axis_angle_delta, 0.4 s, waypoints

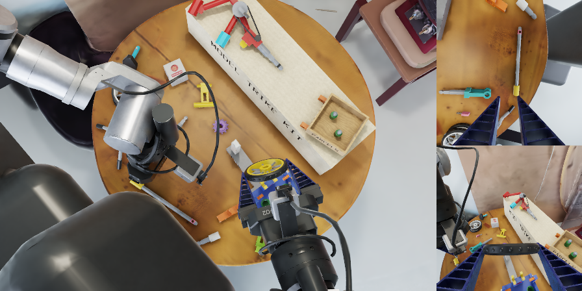R 307 -5 318, 38 83 -40, 91 -42 -1, 80. L 163 156 129, -12 -23 -96, -94 -29 19, 28. Camera 166 -33 1312, 11 12 -99, 74 -67 0

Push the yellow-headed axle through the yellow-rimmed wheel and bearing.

right position: 0.0 0.0 0.0; rotation: -0.42 -0.91 0.04 0.1; gripper: 4.0
left position: -5.4 3.4 -7.4; rotation: 0.81 -0.51 -0.30 14.5; gripper: 2.8
